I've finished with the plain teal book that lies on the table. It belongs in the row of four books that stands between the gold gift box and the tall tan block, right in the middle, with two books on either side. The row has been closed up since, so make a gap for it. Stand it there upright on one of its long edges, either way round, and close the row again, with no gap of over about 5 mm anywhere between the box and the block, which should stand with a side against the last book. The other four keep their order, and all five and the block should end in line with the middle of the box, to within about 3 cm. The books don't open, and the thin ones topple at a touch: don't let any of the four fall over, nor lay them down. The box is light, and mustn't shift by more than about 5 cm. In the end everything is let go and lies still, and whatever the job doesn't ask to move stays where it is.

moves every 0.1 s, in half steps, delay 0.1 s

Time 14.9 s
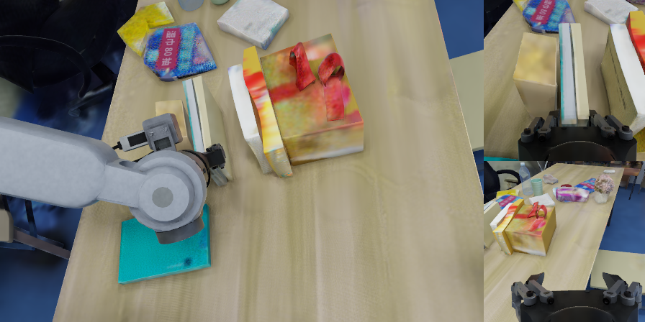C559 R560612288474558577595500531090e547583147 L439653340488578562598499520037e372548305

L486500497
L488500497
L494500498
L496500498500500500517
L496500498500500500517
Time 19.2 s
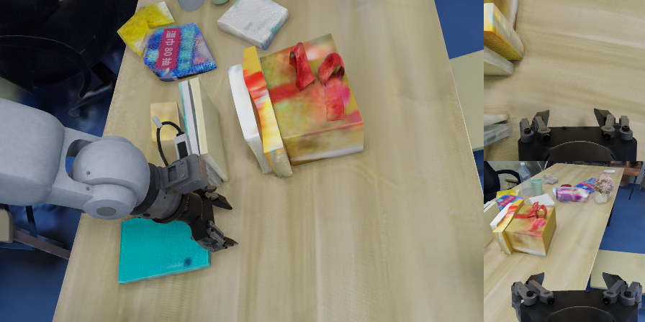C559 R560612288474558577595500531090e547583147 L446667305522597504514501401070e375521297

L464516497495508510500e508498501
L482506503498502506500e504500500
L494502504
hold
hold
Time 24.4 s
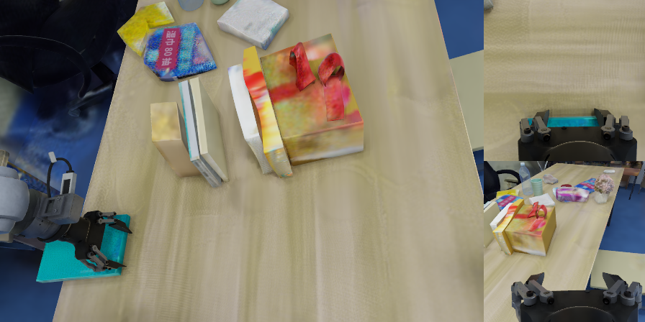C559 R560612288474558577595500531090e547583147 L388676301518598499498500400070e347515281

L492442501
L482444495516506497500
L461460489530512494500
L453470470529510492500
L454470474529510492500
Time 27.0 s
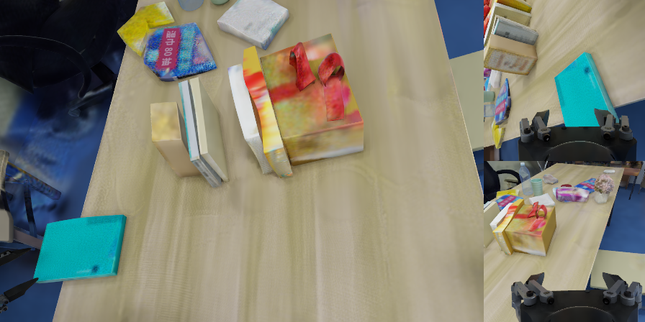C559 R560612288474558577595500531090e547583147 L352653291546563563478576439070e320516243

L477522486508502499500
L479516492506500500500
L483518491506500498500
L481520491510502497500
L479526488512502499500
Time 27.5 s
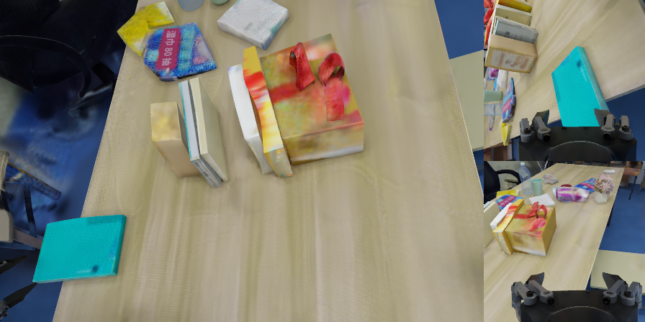C559 R560612288474558577595500531090e547583147 L348657289549557567479581446070e314525241

L477526488512502499500
L483518489506502500500
L483520491508502499500
L485522493514504497500
L483528489514504497500
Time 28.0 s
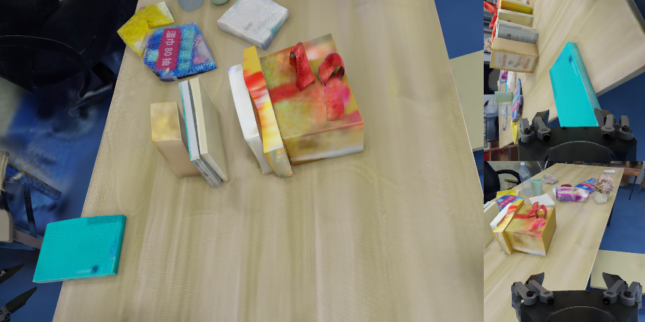C559 R560612288474558577595500531090e547583147 L345662287552548571480587455070e309536237

L479528492514504499500
L486518495508502499500
L492518501514502499500
L496522502522504496500
L494528500520504494500
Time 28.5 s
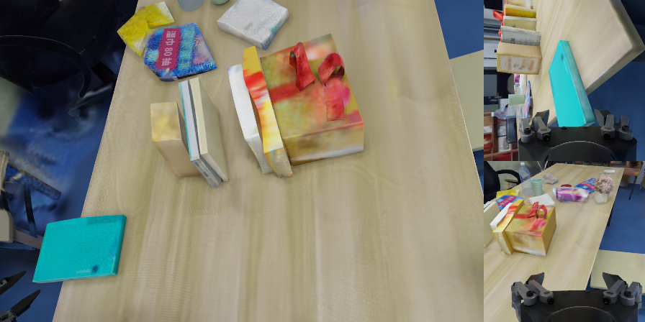C559 R560612288474558577595500531090e547583147 L343667286555536575482593468070e306549232

L497520512514502499500
L506516524508502499500
L514512525506502500500
L510510521
L512506521506500498490
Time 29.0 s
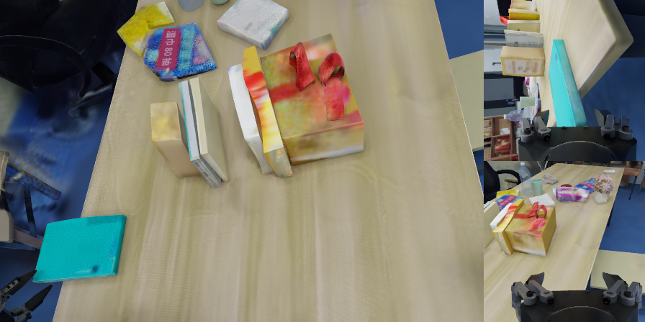C559 R560612288474558577595500531090e547583147 L345672289557530576482595476070e304560228

L516504525508500495490
L518504527506500496493
L516504527506500496500
L509500517
L509500515502500500489
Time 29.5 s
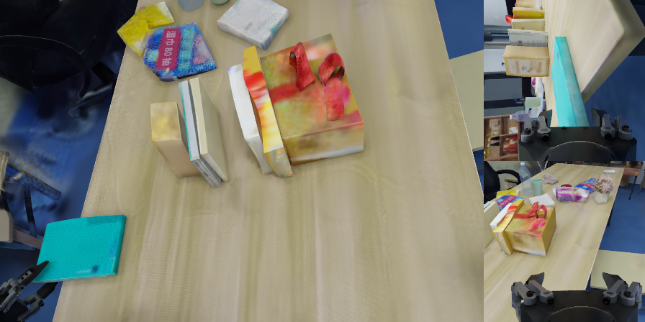C559 R560612288474558577595500531090e547583147 L349673295558524578486597480061e304565226

L512502521500500502489
L511498517502500500460
L506496506502500498460
L502498502500500500460
L500506500498500502474
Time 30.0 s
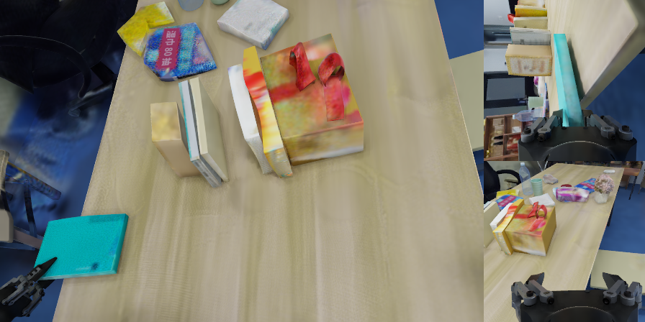C559 R560612288474558577595500531090e547583147 L350672298558523578487597482027e304566226

L500508496498500502475
L500508496498500502475
L500490496
L500472496
L500448496498502502476
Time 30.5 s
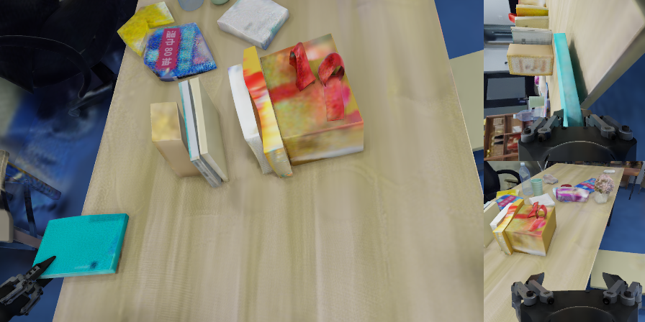C559 R560612288474558577595500531090e547583147 L350668298558523578486597482022e305560228

L502436494496500500479
L504438502484492499483
L515436515476484496483
L524434524471482492483
L530432528471482490490
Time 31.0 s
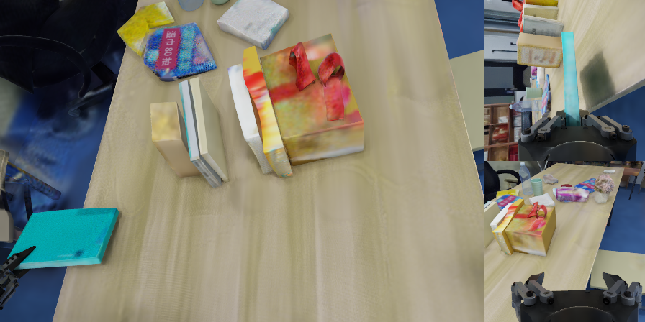C559 R560612288474558577595500531090e547583147 L349654301550536579490593465018e309537236

L533428540475482490490
L538424547475480490490e557388516
L546420555477480490490
L551416558479480488490
L557416562479480488490
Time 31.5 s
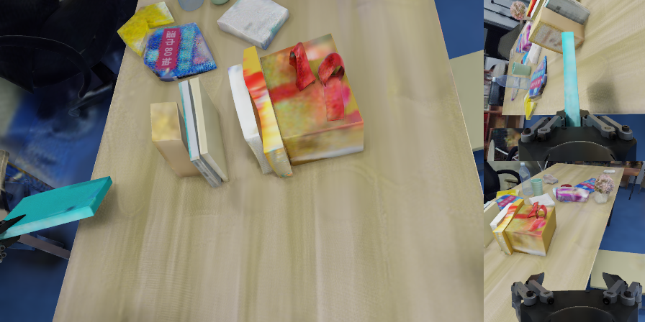C559 R560612288474558577595500531090e547583147 L355637313537552577507581442018e325509241

L561416563481482487490
L569416563485482487490
L569420563485482487490
L575422558485484487490e595432489
L575420556487484487490e595440483
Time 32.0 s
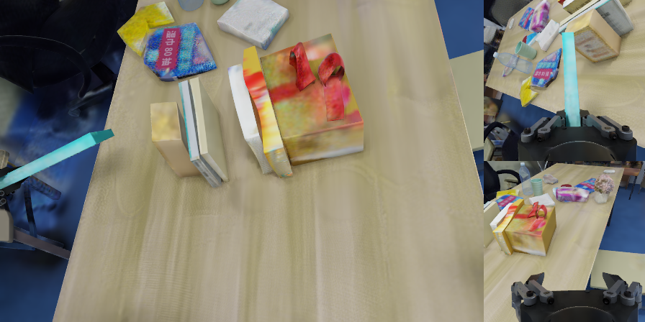C559 R560612288474558577595500531090e547583147 L368618328527563573530567432018e346488238

L580424552489486487490
L582424550491484489490
L586426543491484489490
L589424539493486489490
L591426531495486488490
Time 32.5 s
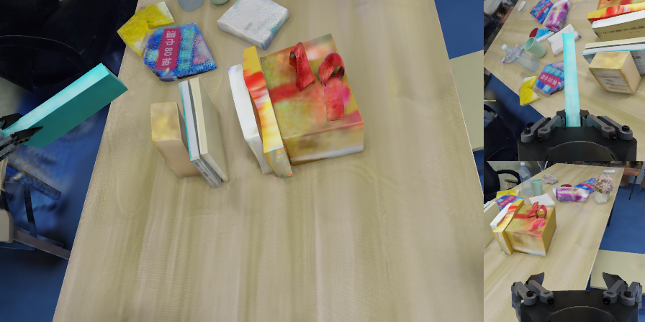C559 R560612288474558577595500531090e547583147 L387601339521569569550553432018e362479231

L594426525495486488490e511492467
L559454515498494494490e496500480
L527476512
L502494504
L502496502
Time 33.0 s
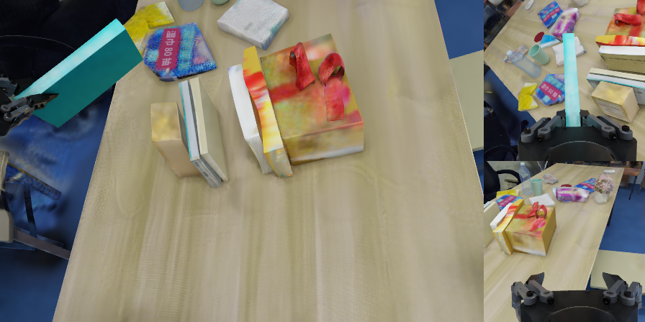C559 R560612288474558577595500531090e547583147 L398593341520570569557549434018e365477227

L502496504
L502496504
L502496504
hold
hold
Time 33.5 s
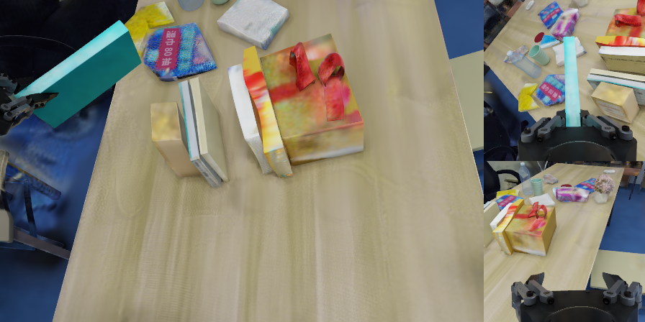C559 R560612288474558577595500531090e547583147 L399592342520569569557549434018e365477227

hold
hold
L506498504502500498490e498500504
L519496517506500496490e499502516
L539492531510500495490e503502536
L560490543511498493490e506504552
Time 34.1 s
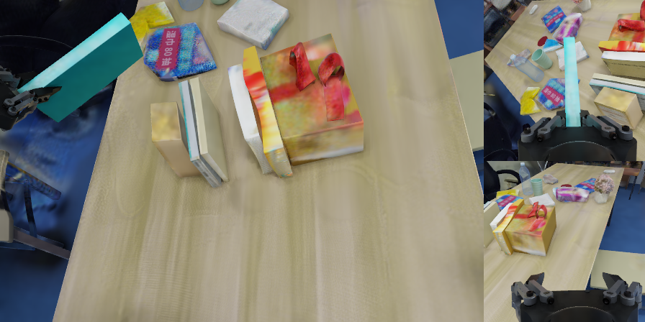C559 R560612288474558577595500531090e547583147 L402591346521566572559551437018e366478231

L578488554513498487490e507508568
L595488557515496483490e508514582
L603488556515492481490e509522590
L610492550512490477490e510530598
L610498542510486471490e510538604
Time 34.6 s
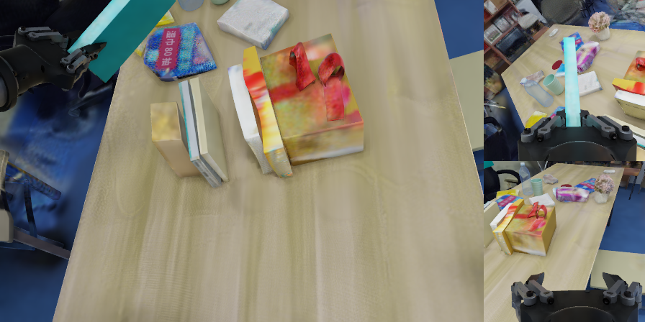C559 R560612288474558577595500531090e547583147 L424587360524551582572548449018e367483251

L603506532505482467490e510548606
L594516519501476468490e512556603
L579524506496470468490e512564601
L567536491488468469490e509568594
L551544480484466469490e509572584
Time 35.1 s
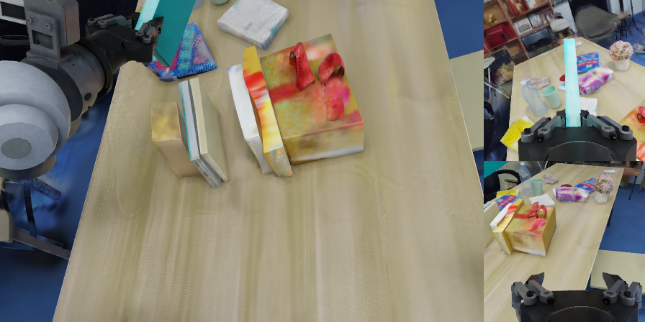C559 R560612288474558577595500531090e547583147 L443591365513546588593524473018e369496275

L540552467480466473490e508574576
L529556456474468478490e507574566
L524554450472470480490e504568554
L516546451475472484490e505562544
L512540453479478490490e505552534
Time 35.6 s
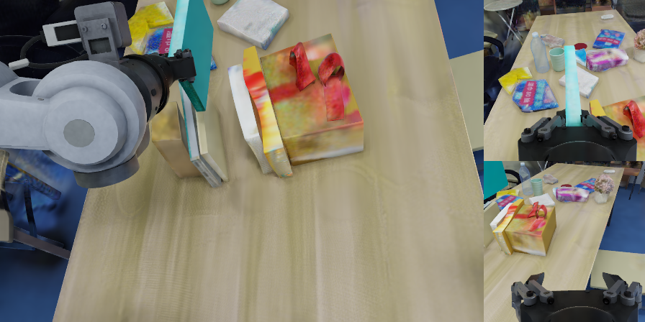C559 R560612288474558577595500531090e547583147 L447604354496563577600503503018e371513291

L511528463483486493490e504538524
L510516477490494495490e501522512
L507504491e498508504
L504500498
hold
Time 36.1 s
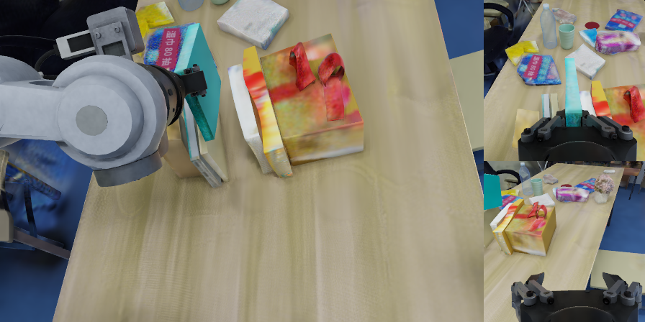C559 R560612288474558577595500531090e547583147 L448608349493570572599500510018e372522297

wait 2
L505528518498498498490e507522513
L506590556492490499490e521572538
L496646579488482499490e534612553
L487638561488484501490e527598540
L488570527494492502490e513548517
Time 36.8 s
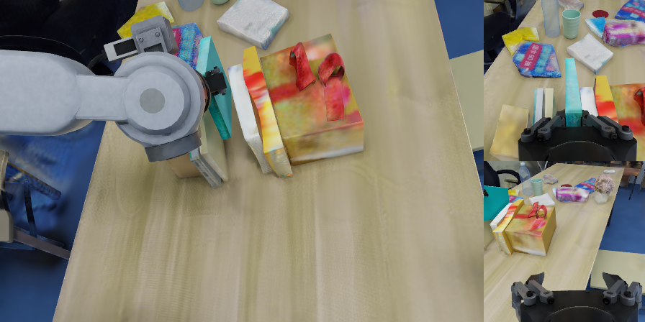C559 R560612288474558577595500531090e547583147 L448631361488574566598499519018e376533302

L499514508
L502498502
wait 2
L502502500
L502506500
L502510498
L500512498e494522504
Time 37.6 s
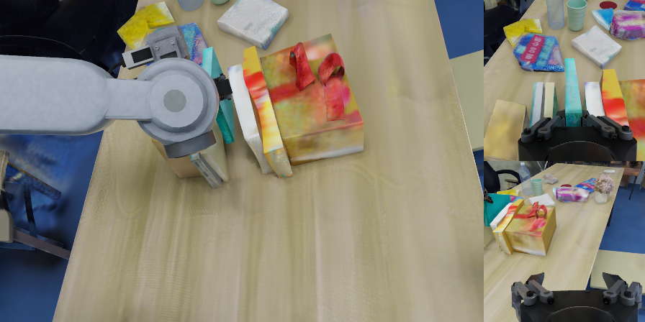C559 R560612288474558577595500531090e547583147 L448633361487574566598500519018e377539304

L500512498e492524505
L500514496
L500510498
L498510498
L498510498
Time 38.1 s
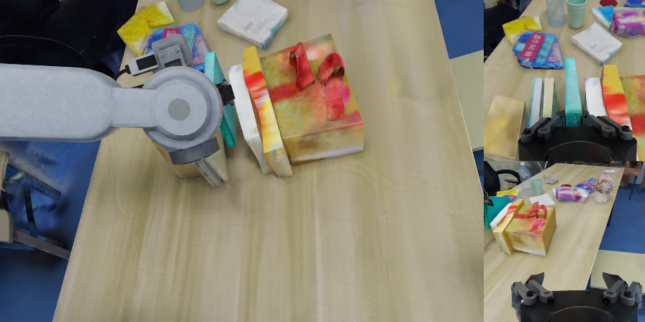C559 R560612288474558577595500531090e547583147 L448636361487574566598500519018e377542305

L500512496
L500512496
L500512496
L500510498
L502508496
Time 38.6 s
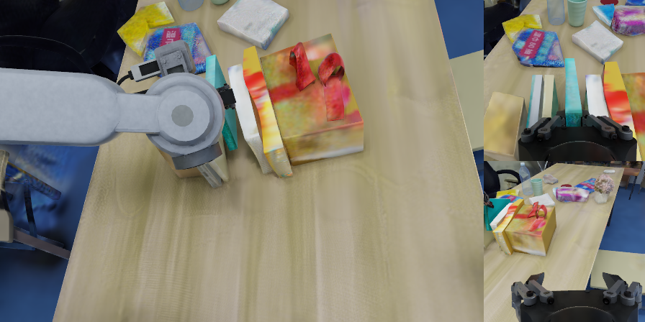C559 R560612288474558577595500531090e547583147 L448638360487574566598500519018e377543305

L502508494
L499508492
L499510488
L499508488
L501508490
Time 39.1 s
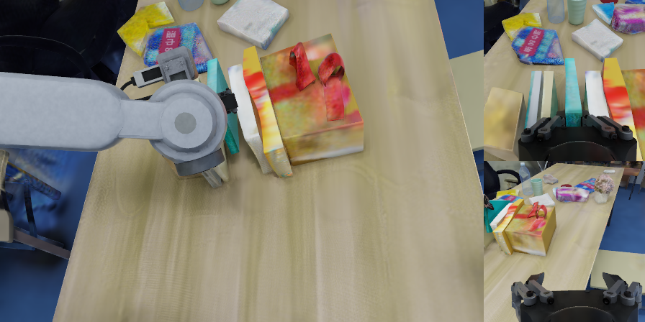C559 R560612288474558577595500531090e547583147 L448639359487574566598500520018e378544306

L501508490
L501508490
L499510490
L499508492
L499508490
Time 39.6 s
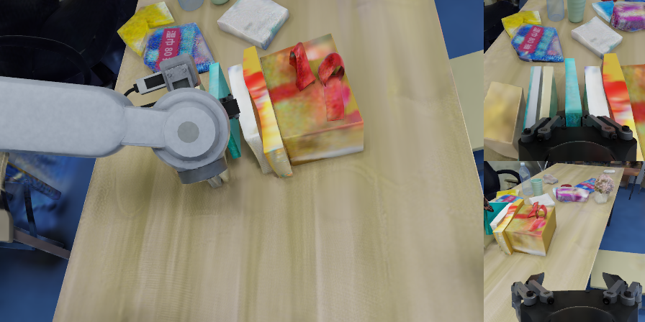C559 R560612288474558577595500531090e547583147 L449640357487574566598500520018e379544306

L501508490
L501510488
L499510486
L499512486
L499510488
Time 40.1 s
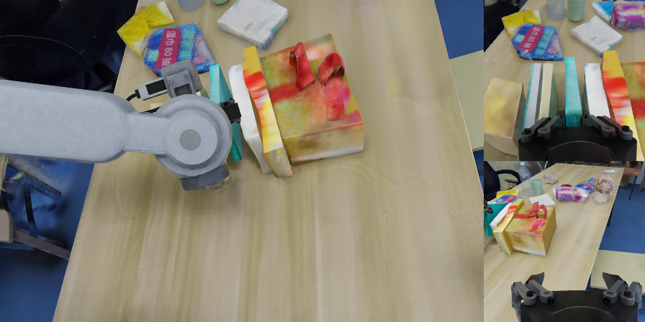C559 R560612288474558577595500531090e547583147 L449641356487574566598500520018e379545306

L499510488
L499512488
L499512488
L499512486
L499512486
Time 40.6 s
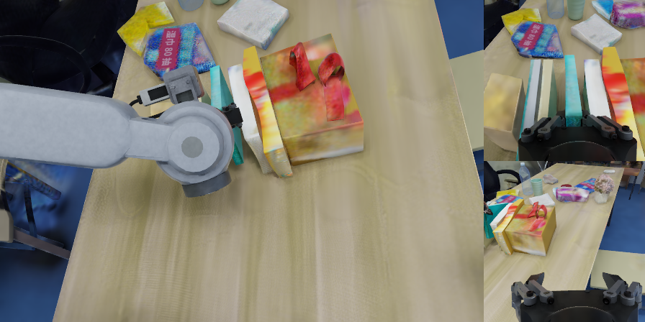C559 R560612288474558577595500531090e547583147 L450642354487574566598499520018e380545306

L499512488
L499512490
L499512488
L499512486
L499512486
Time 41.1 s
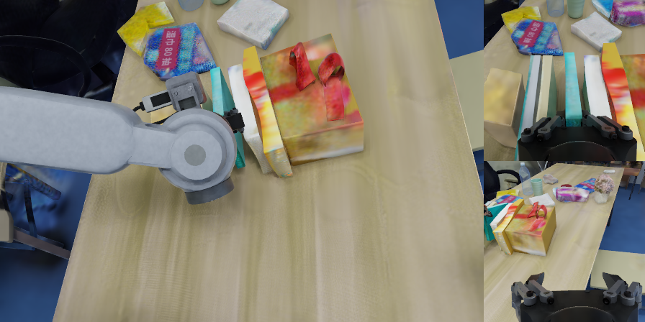C559 R560612288474558577595500531090e547583147 L450644352487574566598499520018e381546306

L499512488
L499512490
L499512490
L497512488
L497512486
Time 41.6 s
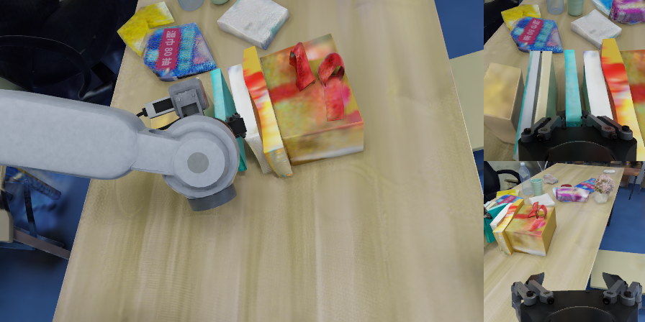C559 R560612288474558577595500531090e547583147 L450645351487574566598499520018e382547307

L499514486
L499514486
L497510490
L497510490
L499512490
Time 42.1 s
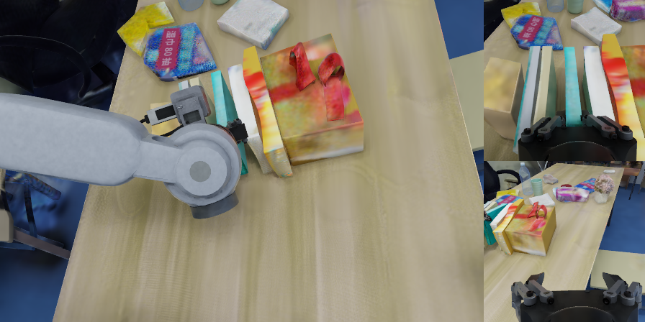C559 R560612288474558577595500531090e547583147 L451647349487574566598499520018e382547307

L499514488
L499514488
L497512488
L497510490
L497510488
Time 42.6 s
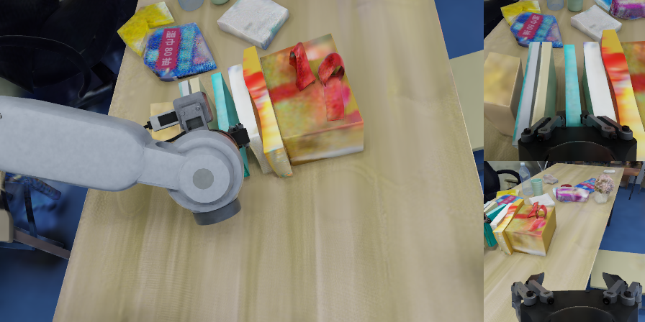C559 R560612288474558577595500531090e547583147 L451648348487574566598500520018e383548307

L499512488
L499514486
L499514488
L499514488
L497510490
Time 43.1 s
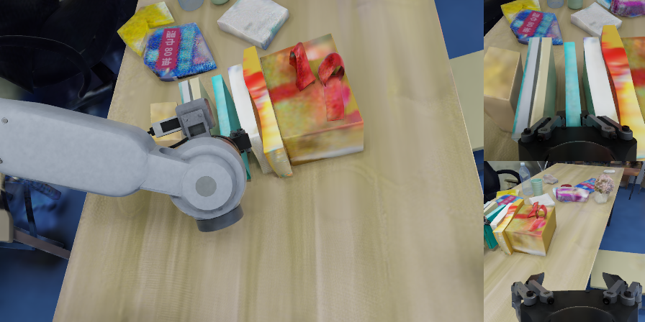C559 R560612288474558577595500531090e547583147 L451650346487574566598500520018e384549307

L497510490
L497512490
L499514488
L497512490
L497512492
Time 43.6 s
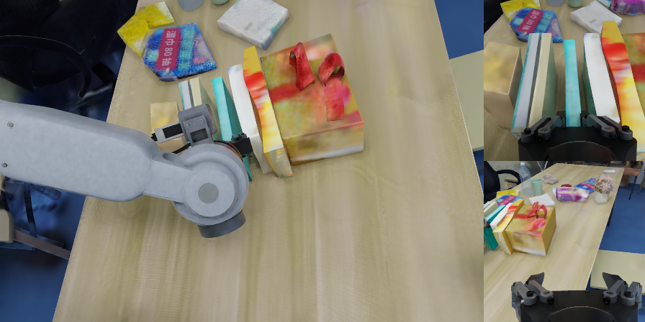C559 R560612288474558577595500531090e547583147 L451651345487574566598500520018e385550307

L497514492
L498512494
L498512496
L498514496
L498512496
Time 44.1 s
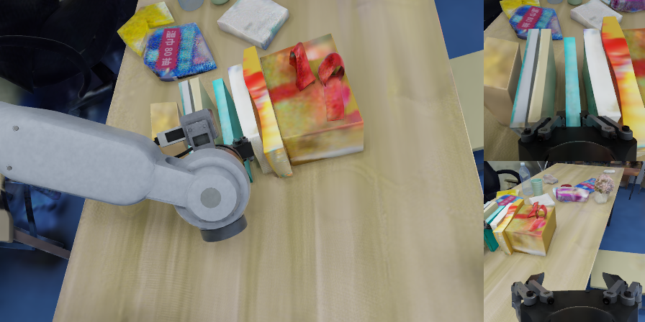C559 R560612288474558577595500531090e547583147 L452653344487574566598500519018e386551308

L496508498
L496506498
L496506498
L496506498
L496506498
L496504498
L500500500
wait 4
L500500498500500500514
L500500498500500500513
L500500498500500500510
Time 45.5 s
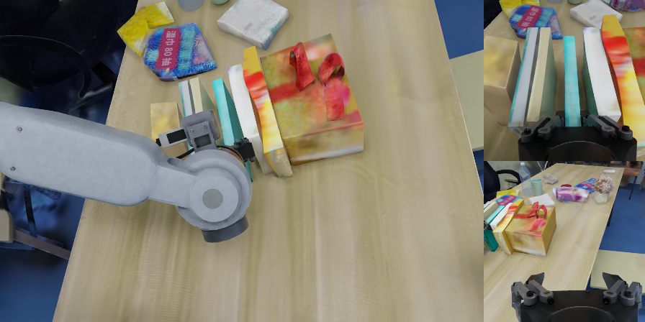C559 R560612288474558577595500531090e547583147 L452654344487574566598500519027e386551308

hold
hold
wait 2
L504464478498500498500
L509426455494500498500
L518404446494502496500
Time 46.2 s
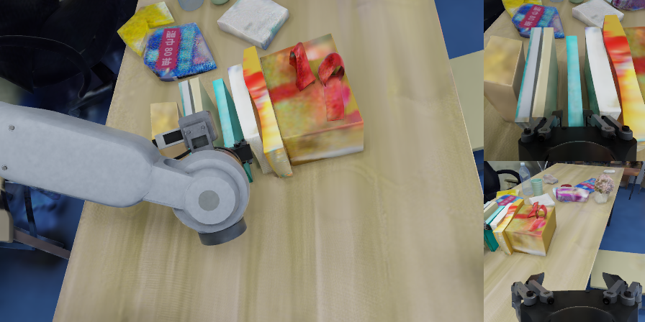C559 R560612288474558577595500531090e547583147 L452647339486576564598501520029e383547307

L518404446
L486426471500516498500
L457448493500530498500
L434460501500532500500
L436460497502534500500e377448443
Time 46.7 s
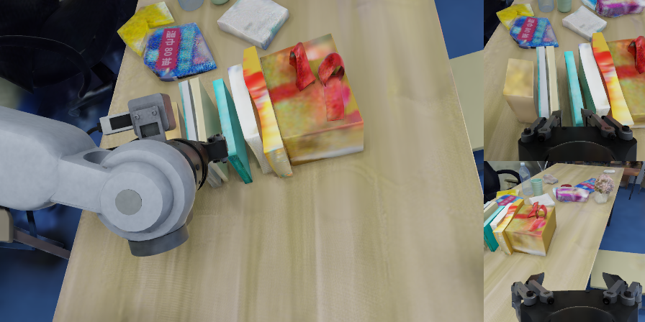C559 R560612288474558577595500531090e547583147 L446630333499577564600499503029e367536299

L436460497502532500471e374450428
L432460499502532500471
L434460499502532500482
L432462497502530500500
L434460499502530500500
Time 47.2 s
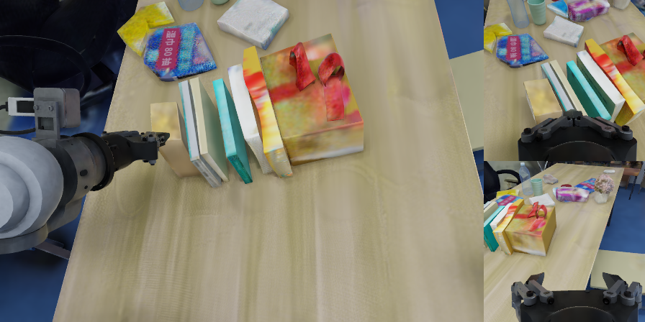C559 R560612288474558577595500531090e547583147 L431620333519576563596500471000e334532278

L434462501502530500500
L434460503502530498500
L434460503502530498500
L432458507502530498500
L431458509502528498500
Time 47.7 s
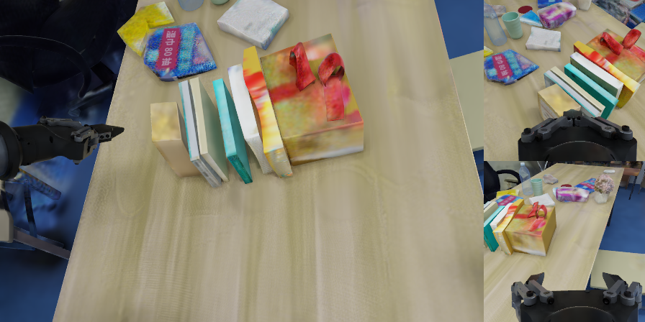C559 R560612288474558577595500531090e547583147 L415610332539575554581500442000e311541249

L455474512502512498500
L473488508e496488472
L488498503
L496500500
hold
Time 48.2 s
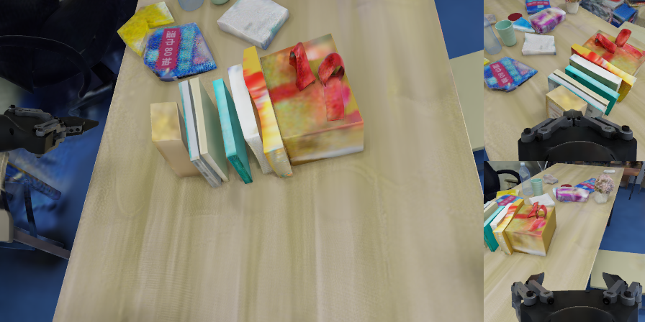C559 R560612288474558577595500531090e547583147 L410607333542574552578500437000e308542239

hold
hold
L496508506e502498504
L492530525498496500500e505490518
L487560543496492498500e515480537
L484588557498492498500e522476554
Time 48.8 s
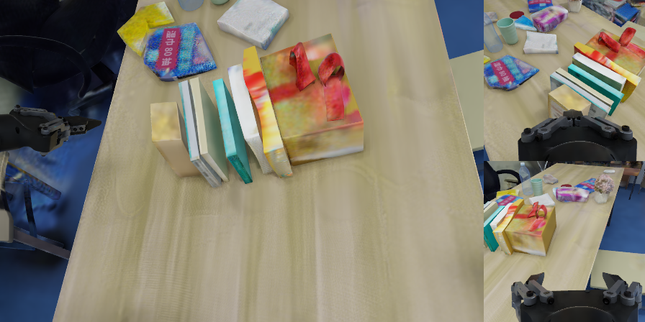C559 R560612288474558577595500531090e547583147 L409612338542574553579499439000e310541243

L480618558496492502500e530478572
L480642552496494504500e535488588
L485654541e541502593
L490660523496504502500e543516593
L498652506496508502500e543528585
